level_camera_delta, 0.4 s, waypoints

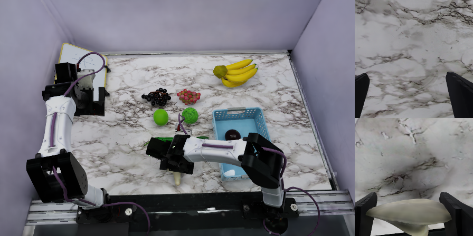R 2 929 301, 3 95 32, 99 2 -15, 71. L -321 791 469, 1 89 46, 100 -1 0, 89. Camera 964, 0 87 49, 100 0 0

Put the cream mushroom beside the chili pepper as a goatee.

R508514499502499495460 L500500500500500500501
